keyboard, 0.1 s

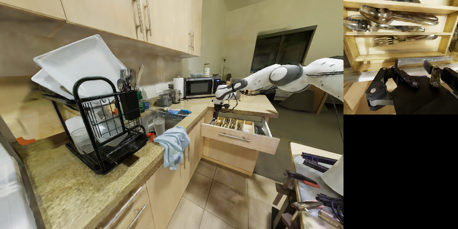R 415 474 1004, -15 99 -8, -54 -15 -83, 75. Camera 382, -2 36 93, 100 5 0

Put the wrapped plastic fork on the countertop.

-
